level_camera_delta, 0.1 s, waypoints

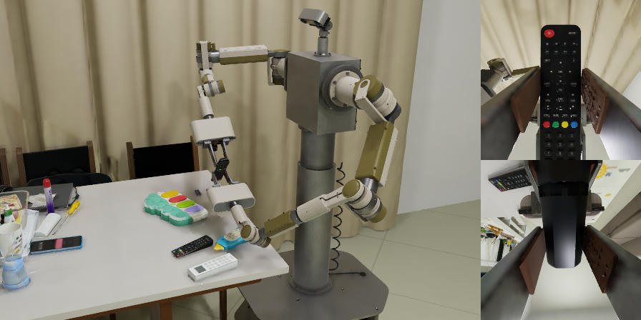R -68 607 1649, 27 69 -67, 94 -3 35, 37. L -75 670 1673, -33 -31 89, -94 1 -34, 40. Camera 871, 0 34 94, 100 0 0

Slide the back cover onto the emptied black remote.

R500504502500499500497 L502501501500500500460
